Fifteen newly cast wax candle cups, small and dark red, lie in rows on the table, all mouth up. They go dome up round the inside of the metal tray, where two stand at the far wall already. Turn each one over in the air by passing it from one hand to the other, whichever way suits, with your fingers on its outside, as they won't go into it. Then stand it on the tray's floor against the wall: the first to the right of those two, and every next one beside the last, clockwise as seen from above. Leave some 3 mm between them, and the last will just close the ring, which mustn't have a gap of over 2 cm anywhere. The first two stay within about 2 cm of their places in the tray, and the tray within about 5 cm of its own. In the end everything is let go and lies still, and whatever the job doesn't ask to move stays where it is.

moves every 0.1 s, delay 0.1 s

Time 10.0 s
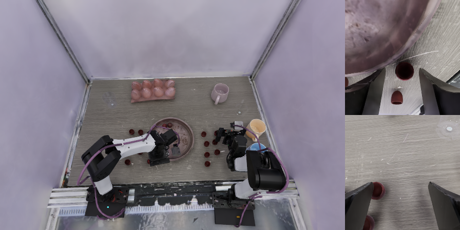C561 R577737361501531595600505498089 L474746320501600501522501402055

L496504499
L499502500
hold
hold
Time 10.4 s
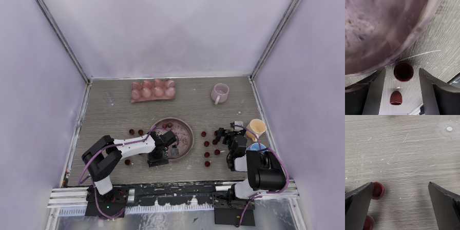C561 R577737361501531595600505498089 L472748320499600501522501402055

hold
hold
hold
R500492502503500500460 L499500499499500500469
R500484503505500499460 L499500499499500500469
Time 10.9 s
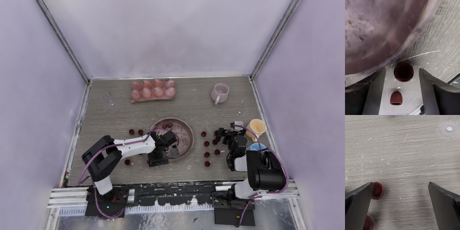C561 R577737361501531595600505498083 L472748320499600501521502402051

R497476501505500501470 L499500499499500500477
R494469499504499504500 L500500499499500500495
R489467495502499508500 L500492499500500500495
R484472492499498512500 L500485499500500500495
